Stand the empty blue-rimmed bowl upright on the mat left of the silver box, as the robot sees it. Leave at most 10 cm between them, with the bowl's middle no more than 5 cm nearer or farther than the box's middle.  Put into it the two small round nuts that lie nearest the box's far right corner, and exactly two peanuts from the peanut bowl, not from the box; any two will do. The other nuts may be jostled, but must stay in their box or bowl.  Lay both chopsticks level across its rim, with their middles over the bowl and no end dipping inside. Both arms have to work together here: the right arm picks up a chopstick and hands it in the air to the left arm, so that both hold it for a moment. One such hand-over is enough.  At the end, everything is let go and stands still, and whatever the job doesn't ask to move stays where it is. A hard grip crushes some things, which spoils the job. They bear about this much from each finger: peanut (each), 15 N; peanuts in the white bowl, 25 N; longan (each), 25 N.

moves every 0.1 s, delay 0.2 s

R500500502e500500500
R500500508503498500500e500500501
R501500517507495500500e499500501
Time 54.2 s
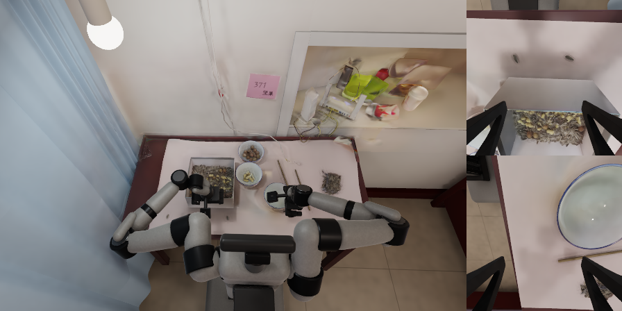C557 R560793371499600499503501600089e614705317 L472792377505600500400505501089e409736317

R501500528511492499500e499501502
R502499535513491499500e498501504
R501499540515488498500e498501505
R500497543517486498500e497501505
R498495545518483497500e497502506
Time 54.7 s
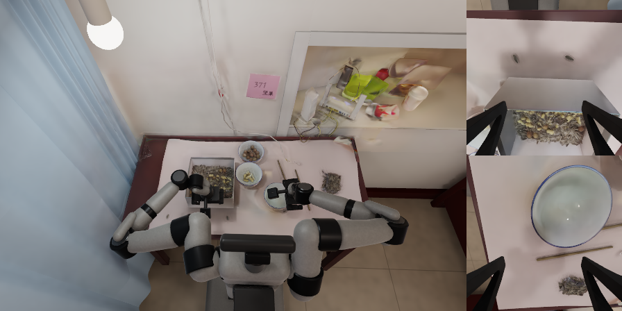C557 R561793382500599514492486599089e614705318 L472792377505600500400505501089e409736317

R498494545518481497500e497502506
R497494543518479496500e497501507
R496494540517477495500e496501507
R494495535516475494500e496501508
R493497529514474493500e496501508
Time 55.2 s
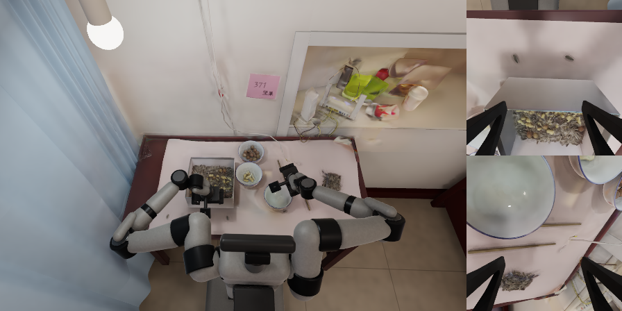C557 R562790405497590543460459582089e612706320 L472792377505600500400505501089e409736317

R494501522512473492500e495501508
R496506515509472492500e495501508
R499511507505472491500e495501508
R504515500502473490500e495501508
R508518495500473489500e495501508
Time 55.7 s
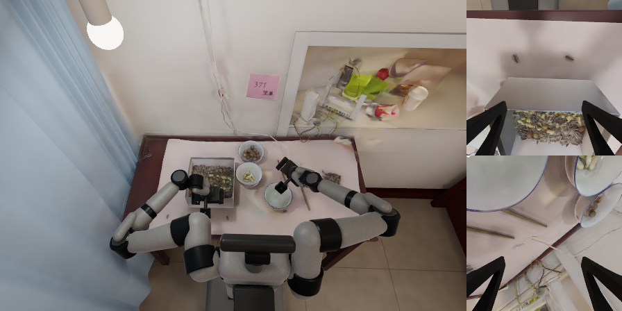C557 R561791417484581556423455544089e610707324 L472792377505600500400505501089e409736317

R515522489496475488500e494500508
R521523485493477488500e494500508
R526522482491479488500e494500507
R531520479489482488500e495500507
R534518477488484488500e495500506
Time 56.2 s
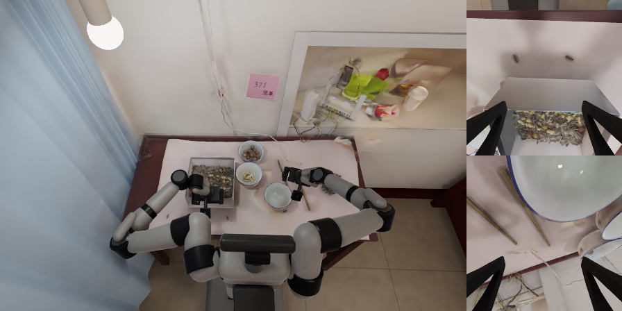C557 R569801412479588542404474507089e608707328 L472792377505600500400505501089e409736317

R536515477487487489500e495500506
R536511477487490490500e495499506
R535507478487492490500e495499505
R532504480488494491500e496500505
R527501484490495493500e496500504
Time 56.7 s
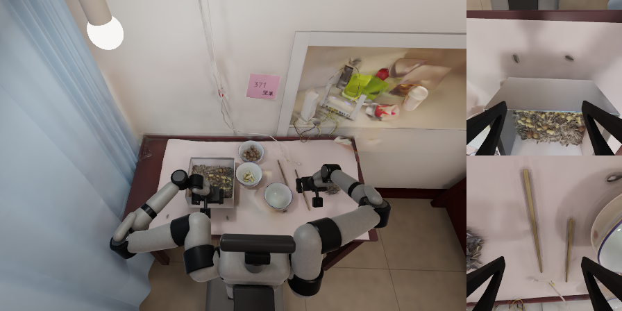C557 R588809399490598516401492488089e606707331 L472792377505600500400505501089e409736317

R521500487492497494500e497500503
R516499490494498495500e498499503
R509500493496499497500e498500502
R503500497e499500501
hold
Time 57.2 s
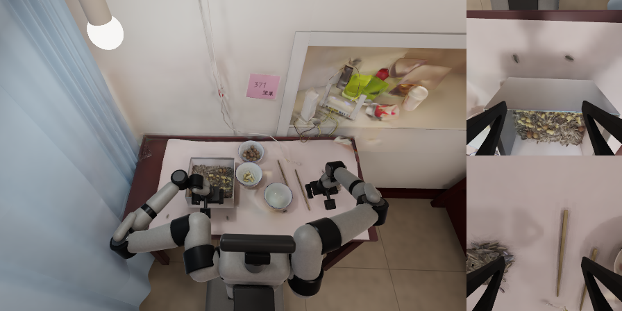C557 R599809392500600502401501483089e605706332 L472792377505600500400505501089e409736317

hold
hold
hold
hold
hold
hold
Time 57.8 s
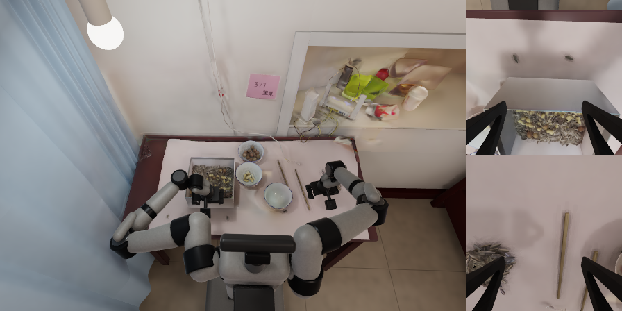C557 R599809391501600500402501483089e605706332 L472792377505600500400505501089e409736317

L502500503500499499500e501502502
L509501511500497496500e505508507
L521502522500494492500e511515514
L534501533501493490500e518520523
L549498538501494488500e525521533
L564496538500496488500e533519541
L575495535500500490500e540514547
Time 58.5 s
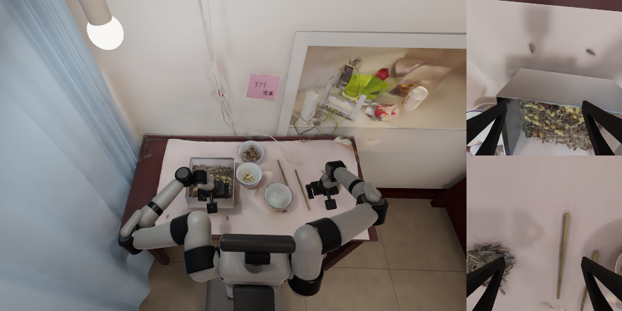C557 R599809391501600500402501482089e605706332 L481794384515599499401515493089e415741324

L583493528501504493500e545506549
L584491519502507497500e547498548
L579490511503509500500e547492543
L567492506504509502500e542488535
L551493503505507502500e533488526
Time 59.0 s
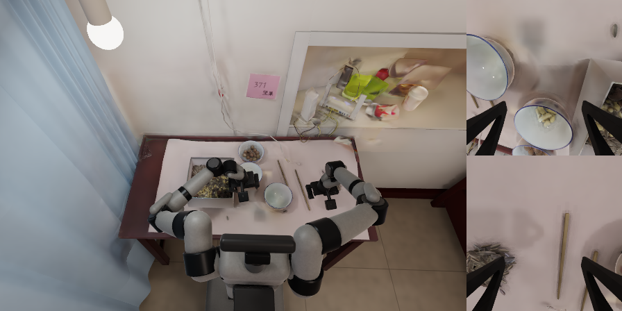C557 R599809391501600500402501482089e605706332 L514795394524597496403524494089e433746342

L531495501504504502500e521491515
L512497502e509495506
L502500502
hold
hold
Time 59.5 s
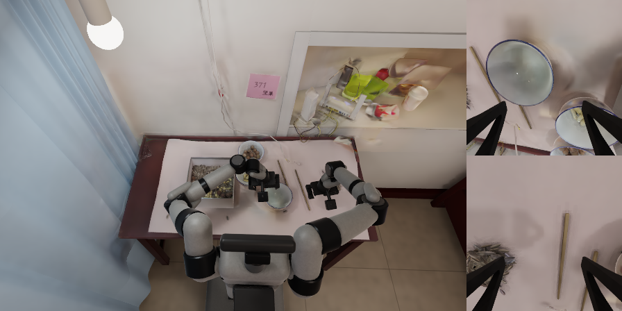C557 R599809391501600500402501482089e605706332 L535793394521598499402521505089e447742353

hold
L501510501500500500460
L501516501500500500460
L502518499499501500460
L504515497499501499468e502496502
L503512497499501499484e501493503
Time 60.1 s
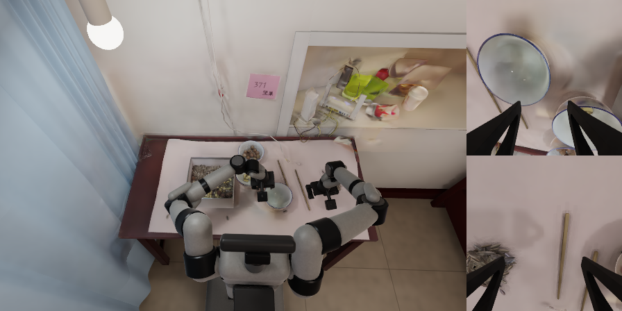C557 R599809391501600500402501482089e605706332 L535795396520598500402520504055e448743353

L501508500501501500495
L499504505
L501505502
L501505501
L502505500
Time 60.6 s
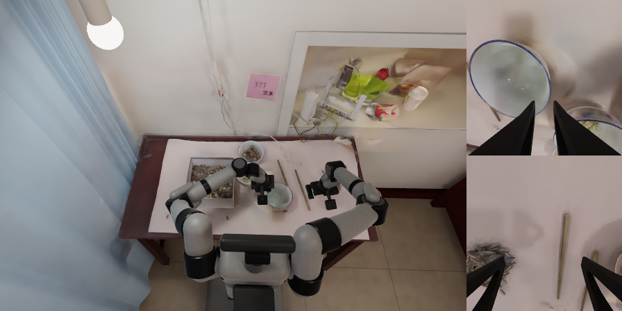C557 R599809391501600500402501482089e605706332 L535802395521598499402521506021e449742353

L502505499
L501505498
L502503498
L502501498e501497502
L502501498e501497502
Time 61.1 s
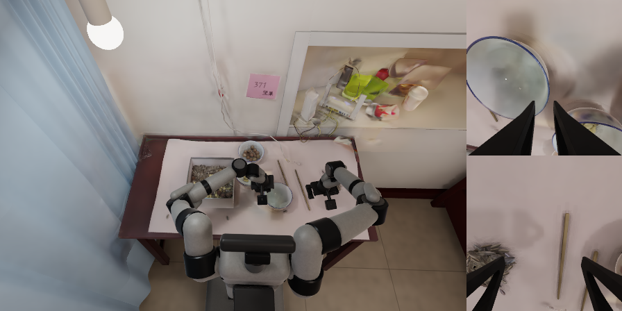C557 R599809391501600500402501482089e605706332 L535803396521598500402521505021e449743353

hold
L500498502
hold
hold
hold
hold
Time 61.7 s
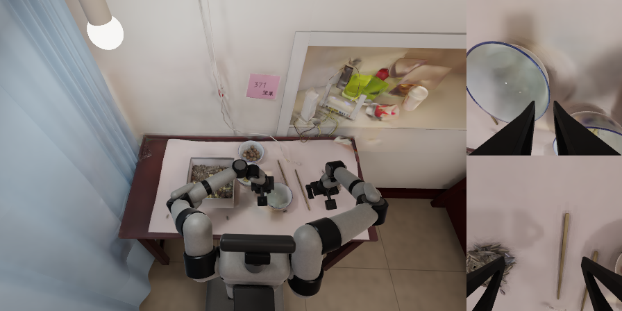C557 R599809391501600500402501482089e605706332 L536805395521598499402521506021e449743353

hold
L501504499
L503509498
L503520497
L502530496
L500526494
L501516493
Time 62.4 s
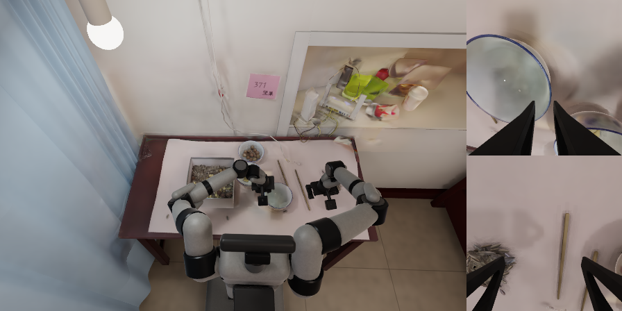C557 R599809391501600500402501482089e605706332 L536808397521598501402521505021e450744353

L502506495499501500479
L502503496499501500479
L501502497499500501491
L501502497
L500503497
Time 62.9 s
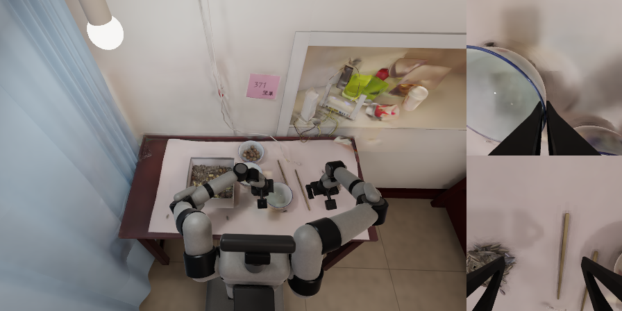C557 R599809391501600500402501482089e605706332 L536813396521598499402521505005e451746352

L500503496
L502497497
L504492497
L503473497
L502453499
L502439505
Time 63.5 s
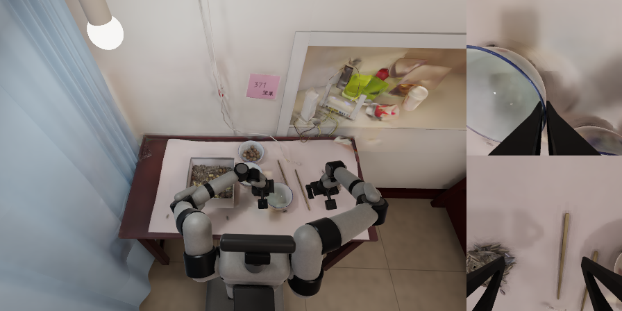C557 R599809391501600500402501482089e605706332 L536812394519598498402520505005e451745353

L500439508
L499442506
L499443505e492458508
L500441505e493452508
L500439506503500499496
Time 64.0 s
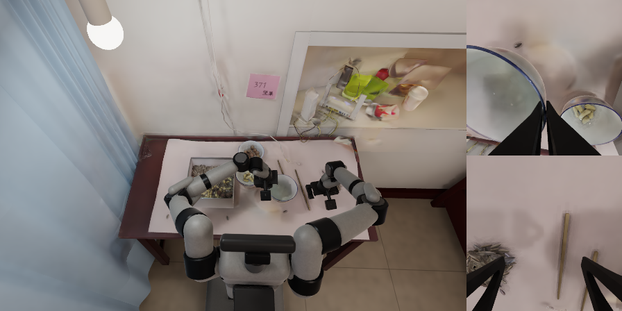C557 R599809391501600500402501482089e605706332 L537787393520598497402520505005e448735356

L500462503
L500484503e498487501
L499498502e499493500
hold
L502494502
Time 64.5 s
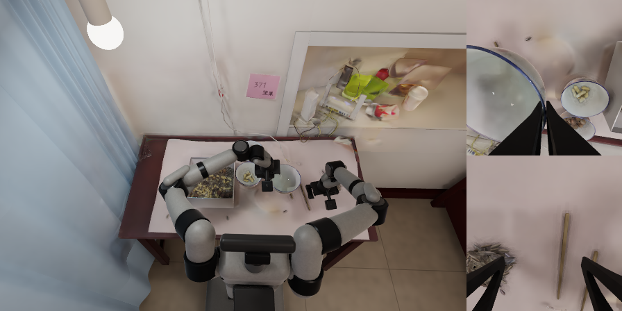C557 R599809391501600500402501482089e605706332 L537770394520598499402520506005e446721358

L502494502
L501496503
L501497502
hold
hold
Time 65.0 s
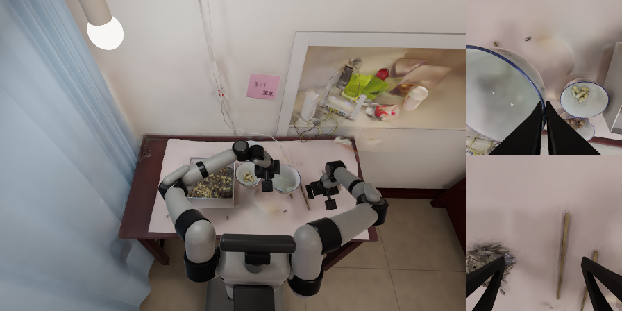C557 R599809391501600500402501482089e605706332 L537769395520598499402520505005e446720357

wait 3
L493503505500499500496e496499498
L472510519500495500496e488497494
L441519536500489500496e476494487
L406528548500484501496e465491480
L376531548499481502496e460488473
L352528537499479503496e458484467
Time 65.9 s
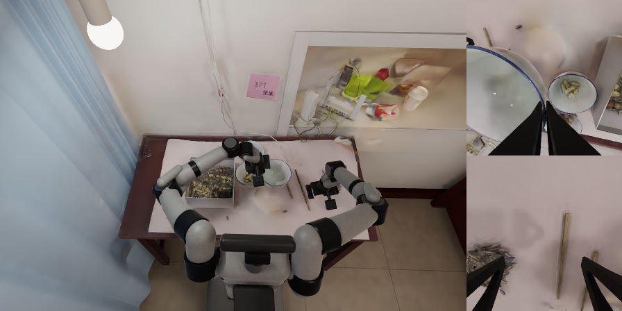C557 R599809391501600500402501482089e605706332 L524773405523597501403523496005e440718354

L337519519499477503496e459479461
L397510504499486502496e475486475
L397501492500486502496e479485474
L389492478501487498496e478481469
L353486466500479502496e476475460
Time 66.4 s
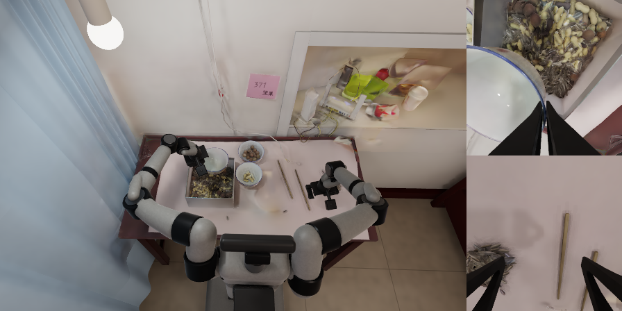C557 R599809391501600500402501482089e605706332 L461782421516598507408518464005e423711341

L400491473499485505496e485484474
L437488471499491501496e491487480
L456487473500494497496e494490484
L448489472500491500496e494489483
L469494484500495502496e497493490
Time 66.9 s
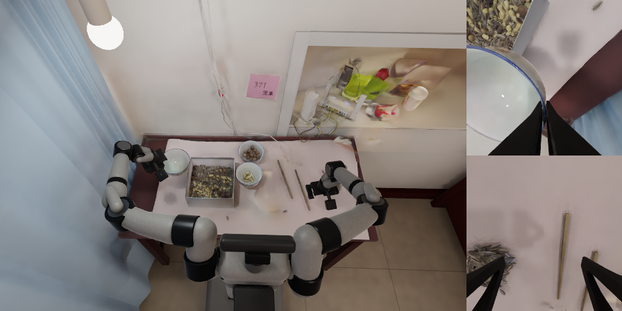C557 R599809391501600500402501482089e605706332 L415774410518598513418522447005e415702328

L498501495
L506503499
L502503498
L501503497
L501503497
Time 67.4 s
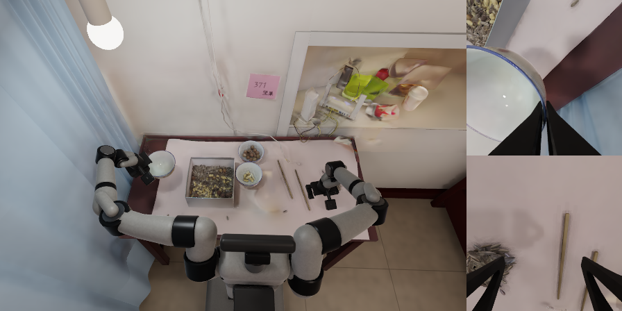C557 R599809391501600500402501482089e605706332 L403771405516598515422522441005e413699324

L500502498
hold
hold
hold
hold
L499515499
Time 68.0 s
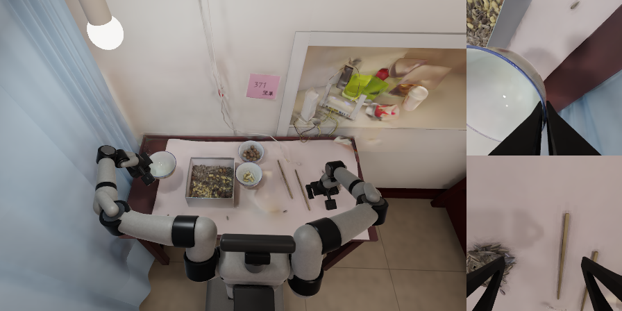C557 R599809391501600500402501482089e605706332 L404772405517598514422522442005e413700325

L500530499
L502535499
L502538499
L502536502
L503531503
L502534500
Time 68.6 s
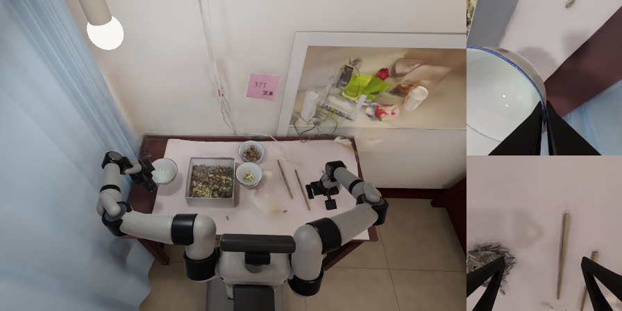C557 R599809391501600500402501482089e605706332 L404785404515598513421520442005e413705326

L501536501
L501533502
L502535500
L501536501
L502534501
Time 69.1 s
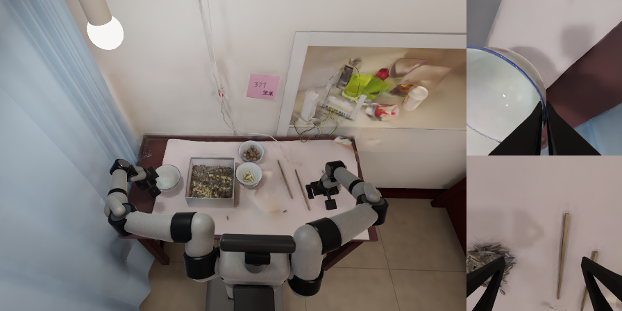C557 R599809391501600500402501482089e605706332 L404801404516598513421520442005e413714329

L503523500
L502512501
L501505503
L499505503
L499505500500499499524
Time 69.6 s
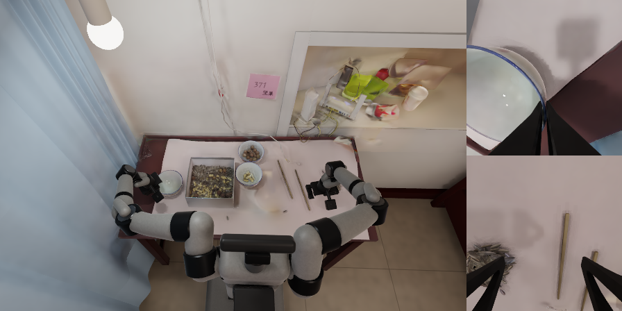C557 R599809391501600500402501482089e605706332 L405812404516598513421521442005e415722332

L501503500500499499524
L501503499500499500519
L500504498
L500504497
L499504496
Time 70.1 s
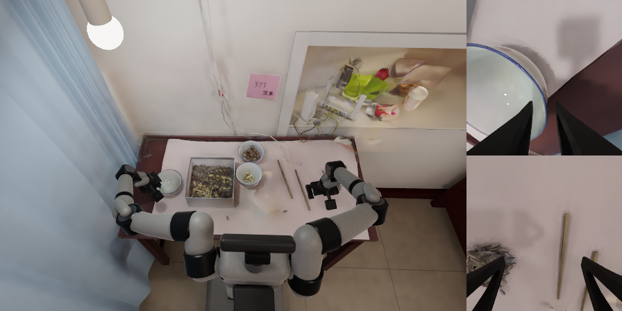C557 R599809391501600500402501482089e605706332 L404813405516598514422522442027e415723332

L500504497
L500480498
L500456499
L495461503
L492479505
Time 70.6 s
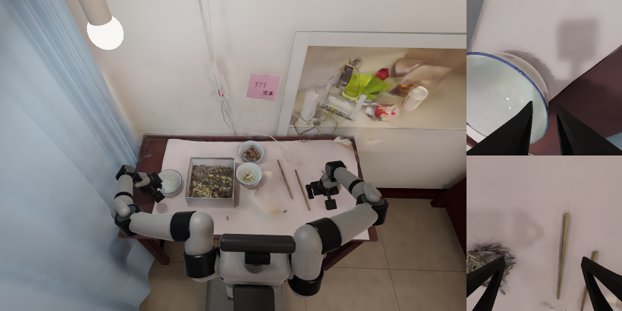C557 R599809391501600500402501482089e605706332 L406810404517598512422521441027e415721331

L499499499
L503505496
L502503498
L502503498
L501503499
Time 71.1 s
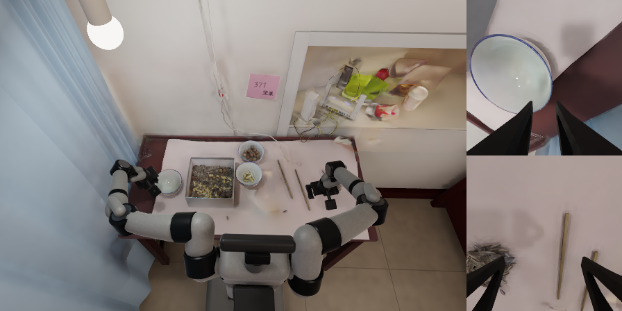C557 R599809391501600500402501482089e605706332 L403801406515598515422522441027e413715329

hold
hold
hold
hold
L507499504500502501500e501500502
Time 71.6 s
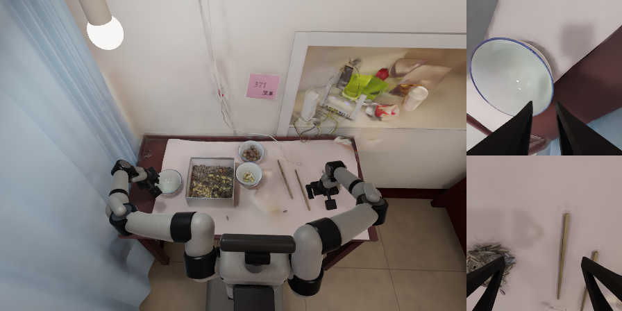C557 R599809391501600500402501482089e605706332 L404802405516598515422521441027e414715330

L528496517501508503500e504499506
L558491533504516507500e508497512
L589480548508522509500e512494517
L606469548510525511500e515491520
L613461539512526512500e517489521
L612458525513525512500e517487520
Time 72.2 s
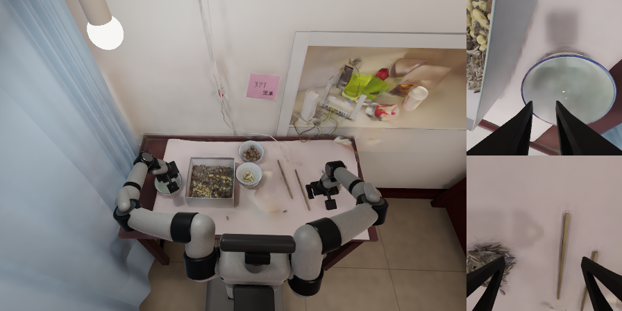C557 R599809391501600500402501482089e605706332 L430799415509598515409514462027e417714334

L600459512513521510500e516487517
L577465502511516508500e514488513
L547477499507509505500e509491508
L517489501503503503500e504495504
L501497502
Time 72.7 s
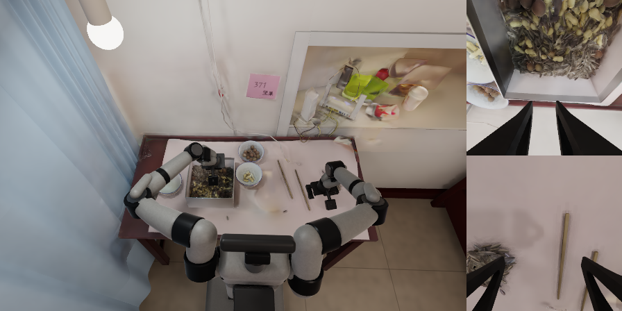C557 R599809391501600500402501482089e605706332 L479783420502595532400502499027e424709341

L499499501
L498499502
L498499501
L499499502
L499499501
hold
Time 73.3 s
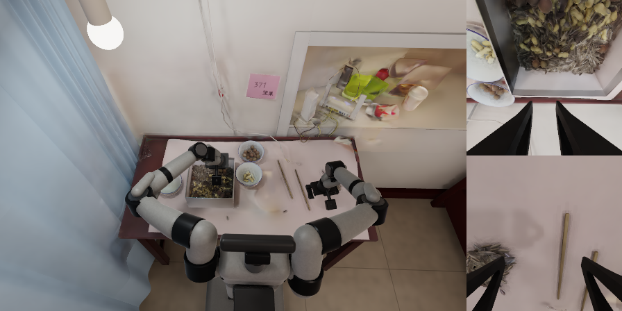C557 R599809391501600500402501482089e605706332 L480781420500594533400500500027e426709343

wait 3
L499507505e502504502
L498524515501499499500e508515510
L500547525e516528517
L503568523e523539522
L506574517e526541520
L510565508498502498500e525535515
L511543502498502499500e518524509
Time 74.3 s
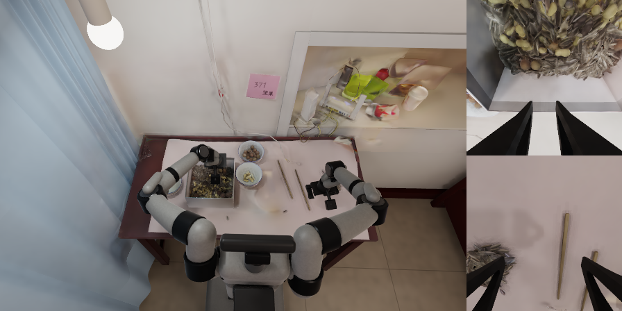C557 R599809391501600500402501482089e605706332 L477800431498593536400499498027e432718348

L509518500e508511504
L506504500
L503498502
L501499501
L501499501
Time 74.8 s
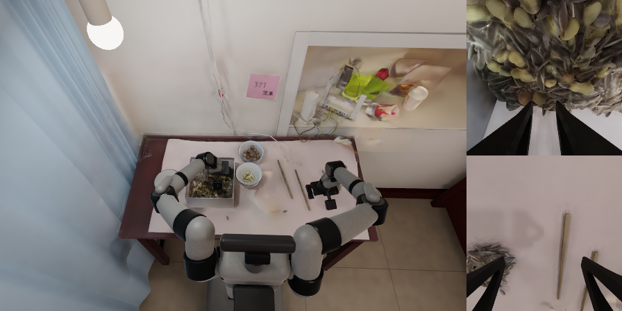C557 R599809391501600500402501482089e605706332 L479815431499594533400499500027e438727352

L501499501
L501499501
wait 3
L501508506
L503516511
L505519509
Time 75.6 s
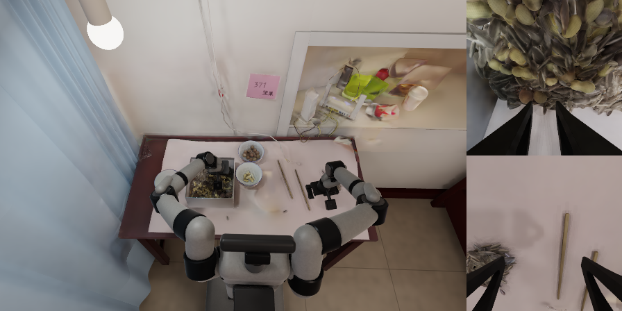C557 R599809391501600500402501482089e605706332 L479815433499594534400499500027e439727352

L507521501
L505515500
L504513498
L503508497
L501503498
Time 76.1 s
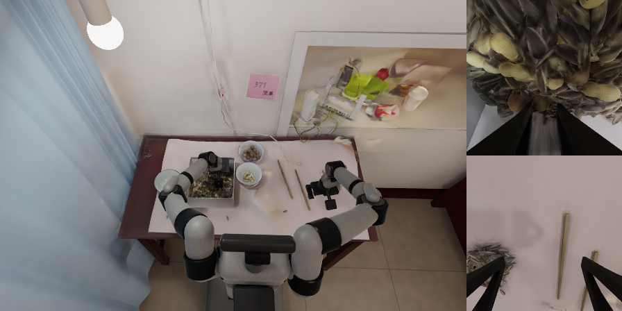C557 R599809391501600500402501482089e605706332 L480821438499594535400499499027e444731355

L501502498500500499489
L501502498500501499489
L501502497499501500493
L499502498
L500501498
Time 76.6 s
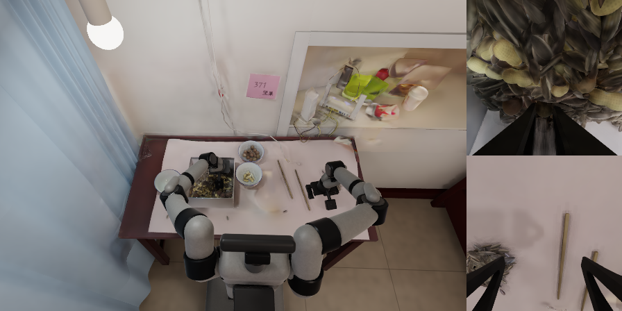C557 R599809391501600500402501482089e605706332 L481822437500594535400500500018e445732355

L500501498
L500499498
L499496497
L499478491
L499461485
L496448487
L492445491502498501500
L493448488
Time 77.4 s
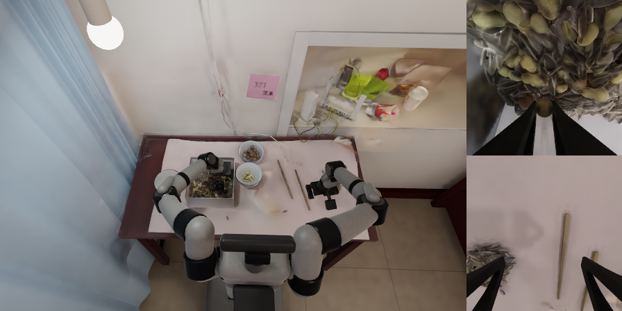C557 R599809391501600500402501482089e605706332 L482814431502595532400501502018e439727352

L494452485
L495470492
L495487500
L497499500
L498502499
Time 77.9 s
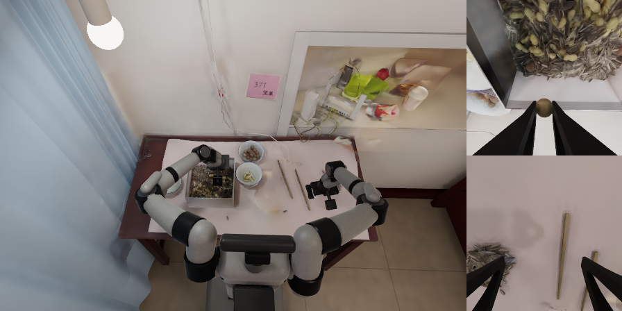C557 R599809391501600500402501482089e605706332 L481793426501594534400501501018e430714347

L498501499
hold
hold
hold
hold
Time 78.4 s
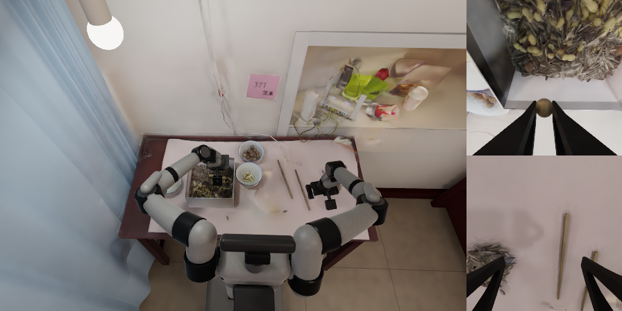C557 R599809391501600500402501482089e605706332 L481793426500594534400500500018e429713346

L484501501499499501500e498499498
L444504501494493502500e493495494
L397503496488486502500e487491488
L367496485485480499500e482487483
L370489468486479495500e482486481
L396487460488481493500e485488482
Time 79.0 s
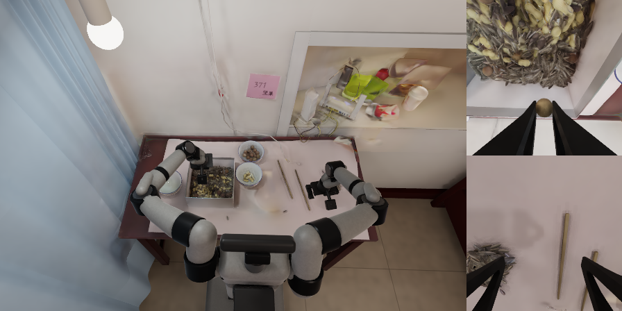C557 R599809391501600500402501482089e605706332 L461794426495597525400497491018e427712345

L438488470493487494500e490493489
L480494489498495496500e496498496
L504499499
L507500502
L506500502
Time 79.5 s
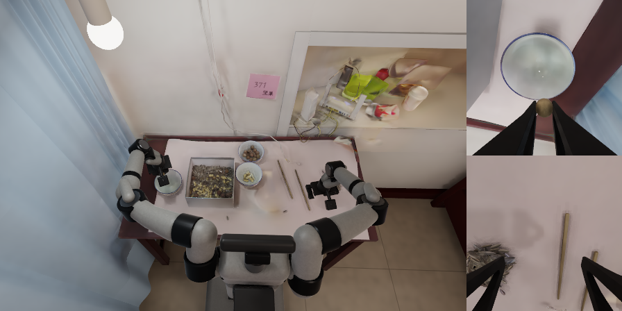C557 R599809391501600500402501482089e605706332 L415789413495600507406498465018e421706338

L505499502
L505499502
L504499502
L502500501
hold
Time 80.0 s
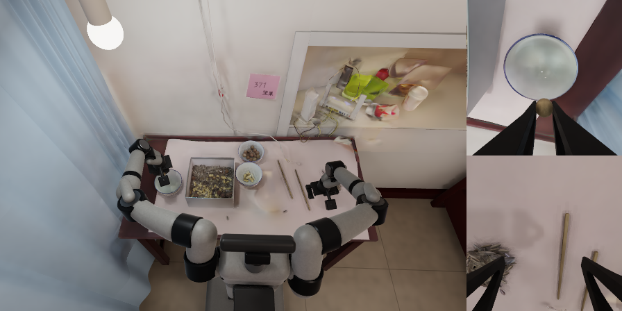C557 R599809391501600500402501482089e605706332 L416789414497600507406499465018e421707338

hold
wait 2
L501515503501500499500
L502529505503500498500
L504540503503500498500
L502542502502500499500
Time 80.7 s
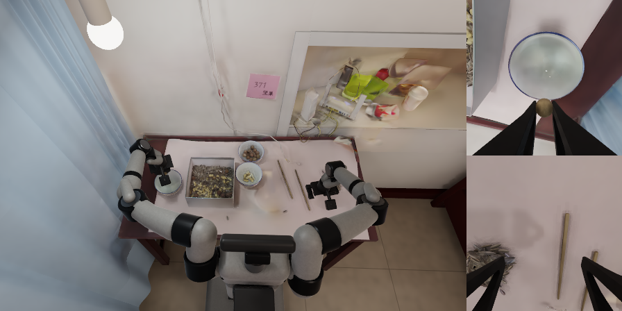C557 R599809391501600500402501482089e605706332 L417792415500600509406503466018e421709338

L504538506503501498500
L504537507504500498500
L501539502
L500540499
L501533500
